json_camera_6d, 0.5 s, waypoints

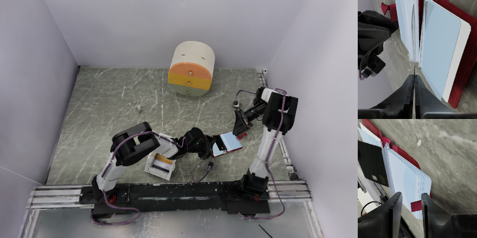R 285 67 1039, -76 54 36, 55 23 81, 24. L 170 107 991, 86 11 50, -46 59 66, 0. Camera 938, 4 -51 -86
{"right": {"position": [0.285, 0.067, 1.039], "rotation": [-0.348, -0.812, 0.469, 0.545, 0.232, 0.805], "gripper": 0.024}, "left": {"position": [0.170, 0.107, 0.991], "rotation": [0.226, 0.802, -0.552, -0.463, 0.587, 0.664], "gripper": 0.000}}

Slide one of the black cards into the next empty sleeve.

{"right": {"position": [0.285, 0.067, 1.039], "rotation": [-0.348, -0.811, 0.470, 0.545, 0.233, 0.805], "gripper": 0.024}, "left": {"position": [0.164, 0.107, 0.986], "rotation": [0.226, 0.804, -0.550, -0.455, 0.586, 0.670], "gripper": 0.000}}
